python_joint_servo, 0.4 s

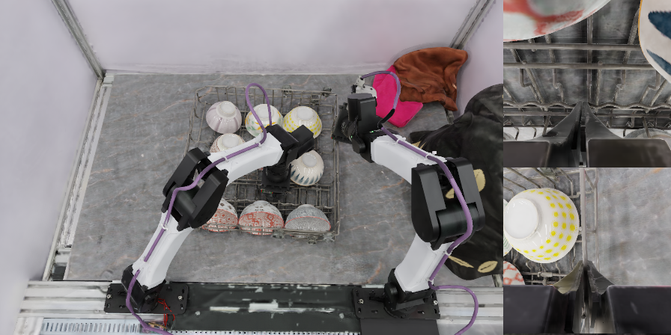R joints 13 104 64 0 5 23, 465 -191 92, 76 10 -64, -9 -96 -26, 5. L joints -47 133 107 -65 -2 -42, 271 -10 24, 1 3 -100, -9 -100 -3, 0. Camera -143 26 978, 48 2 -88, 2 -100 -2
right.servo_j([0.233, 1.814, 1.116, 0.001, 0.095, 0.410])
right.gripper.move(0.005)
left.servo_j([-0.825, 2.321, 1.859, -1.128, -0.032, -0.732])
left.gripper.move(0.000)

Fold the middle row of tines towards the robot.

right.gripper.move(0.000)
left.servo_j([-0.822, 2.198, 1.832, -1.126, -0.038, -0.735])
